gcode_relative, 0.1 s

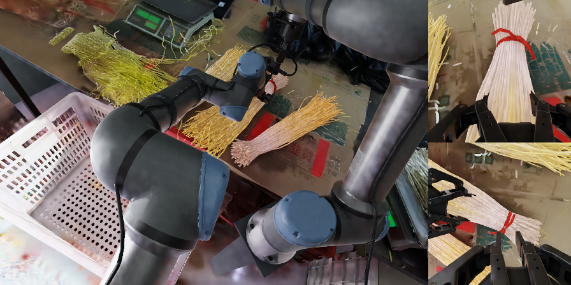R 517 -658 134, -17 12 -98, 66 -73 -20, 25. L 469 -559 44, 24 -54 -81, -91 -41 0, 59. Camera 9 1 690, 42 -38 -83, -46 -87 17

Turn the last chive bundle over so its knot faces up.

T1 G91 G1 X-0.7 Y0.3 Z-1.4 A-0.5 B-0.6 C-1.0 S25.8
T2 G91 G1 X0.1 Y-0.4 Z-0.3 A0.0 B0.0 C0.0 S19.8
